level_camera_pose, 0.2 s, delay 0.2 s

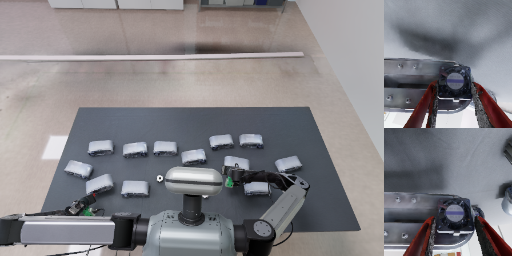R 245 1200 534, -2 85 52, -99 -9 11, 38. L -537 1228 378, -2 77 64, -91 25 -33, 38. Camera 1303, 2 82 57, 100 -2 0
R561800383498585552401491511038 L366807344498577564409525467038

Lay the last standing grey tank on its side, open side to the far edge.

R560805384498586551400496504000 L364808344498578563404515478000
